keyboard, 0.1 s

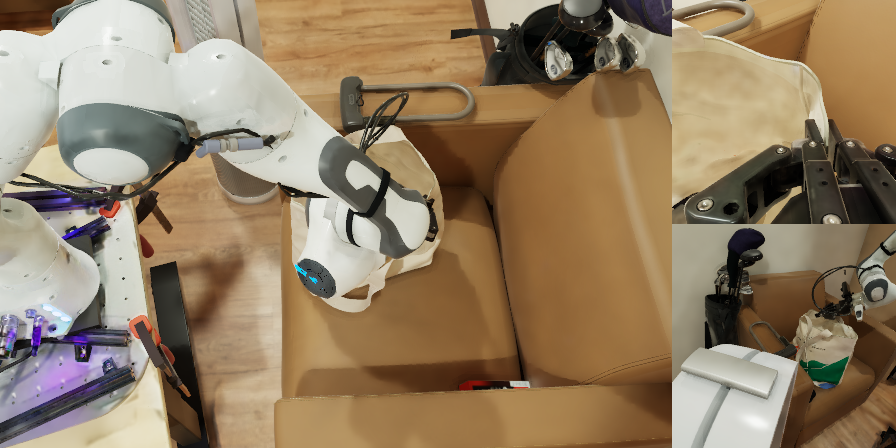R 152 1033 577, 57 50 65, 78 -7 -62, 9. Camera 1112, -1 89 46, 100 1 0

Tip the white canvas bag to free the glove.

> x9
